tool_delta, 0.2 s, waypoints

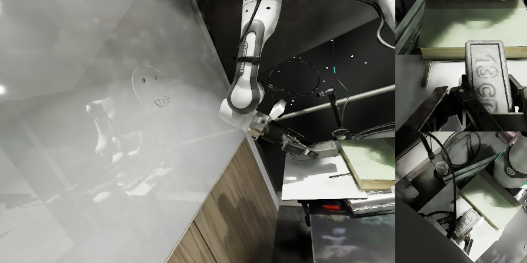R 273 321 507, 58 71 -40, -53 -4 -85, 49. Camera 444, -9 18 98, 90 44 0

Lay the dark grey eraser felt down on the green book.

R563487553460489538460
